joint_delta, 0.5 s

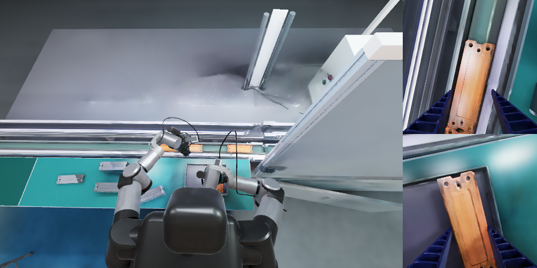R joints -49 -36 63 -112 -35 99 -1, 315 -125 54, 27 -16 -95, -21 -97 11, 56. L joints -65 26 -51 -46 71 57 141, 518 62 39, 20 -36 -91, -96 -24 -12, 64. Camera 59 -49 1222, 43 3 -90, 2 -100 -2

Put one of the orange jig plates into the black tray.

R476469534493476469524460 L499490502522503493515499
